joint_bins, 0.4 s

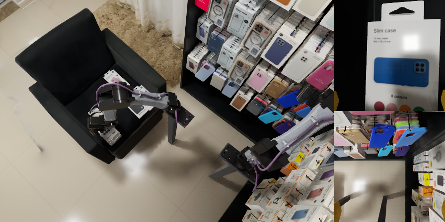R joints -13 78 98 -83 -5 -12, 279 -258 612, 47 -1 -88, 1 -100 2, 93. L joints 141 141 58 18 15 52, -298 500 145, -17 46 -87, 98 -2 -20, 92. Camera -346 -40 1473, 26 22 -94, 65 -76 0

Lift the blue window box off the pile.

128 128 128 128 128 128 255 127 128 128 128 128 129 255
